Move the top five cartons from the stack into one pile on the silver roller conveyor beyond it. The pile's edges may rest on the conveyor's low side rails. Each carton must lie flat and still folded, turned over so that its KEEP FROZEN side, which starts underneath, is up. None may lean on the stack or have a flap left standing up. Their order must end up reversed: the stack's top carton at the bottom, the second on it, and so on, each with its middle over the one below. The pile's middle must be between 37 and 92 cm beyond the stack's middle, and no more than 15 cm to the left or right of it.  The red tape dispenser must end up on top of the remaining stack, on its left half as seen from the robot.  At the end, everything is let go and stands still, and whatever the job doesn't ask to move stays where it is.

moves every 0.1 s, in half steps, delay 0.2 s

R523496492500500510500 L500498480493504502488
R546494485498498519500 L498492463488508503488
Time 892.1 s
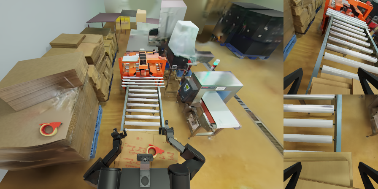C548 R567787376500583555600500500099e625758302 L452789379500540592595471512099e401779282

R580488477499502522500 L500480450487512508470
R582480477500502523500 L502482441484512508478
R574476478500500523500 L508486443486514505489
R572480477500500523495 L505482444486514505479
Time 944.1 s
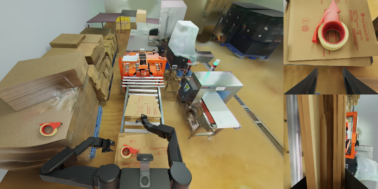C548 R509805432473535590498407536029e566738350 L445779329561579500501499400045e368708281

R478486483500492503490e513498500
R479486484498496506490
R480490487499494504490
R480490493
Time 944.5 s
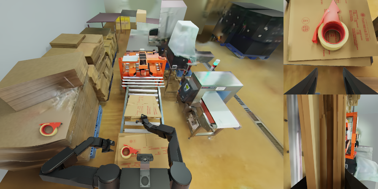C548 R509804431473535590497407535029e567738350 L445779329561579500501499400045e368708281

R485494494
R490494497
R492496497
R496496499
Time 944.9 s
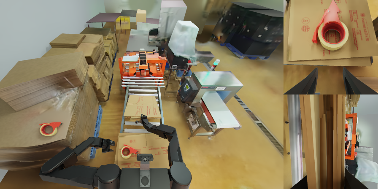C548 R508804430471535589498407536029e568738350 L445779329561579500501499400045e368708281

hold
hold
hold
R500504500496502499514
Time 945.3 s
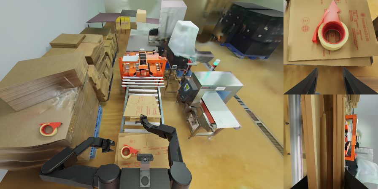C548 R507803430470535589498407536029e568738350 L445779329561579500501499400045e368708281

R501506498491502498514
R502518494486502499521
R508524496483504500511
R511532496480504500515
R511536496476506499511
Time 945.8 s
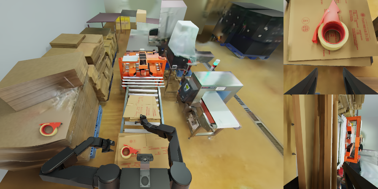C548 R506806428469541586496410542048e568737351 L445779329561579500501499400045e368708281

R515542496474506498517
R513544500477506498511
R515546506477508498517
R519552512475510496512
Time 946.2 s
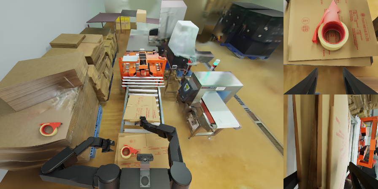C548 R505814423467557576494419558068e567737351 L445779329561579500501499400045e368708281

R528560513479512494514
R532564511482514494508
R533562512482514494510
R532552514486512495507
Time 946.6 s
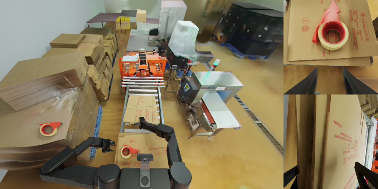C548 R503824419467570563493432573090e562739350 L445779329561579500501499400045e368708281

R533540520491514496500
R533526522495512496500
R533524522496512495500
R534522521496512495500
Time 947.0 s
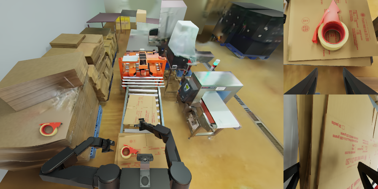C548 R503832417467576556493439579097e557742349 L445779329561579500501499400045e368708281

R532524521496512495500
R533524520496512495500
R533522520496512495500
R534522518496512495500
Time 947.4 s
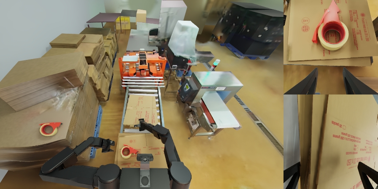C548 R503834417467578553492441581097e555743349 L445779329561579500501499400045e368708281

R536520519496512495500
R533516520499512494500
R533510522502512494500
R535510516501510496500
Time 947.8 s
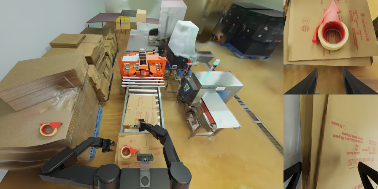C548 R503837417467580551492444583097e552744348 L445779329561579500501499400045e368708281

R532512514501510496500
R533512512499510494500
R533512512499510494500
R524510508501506496500
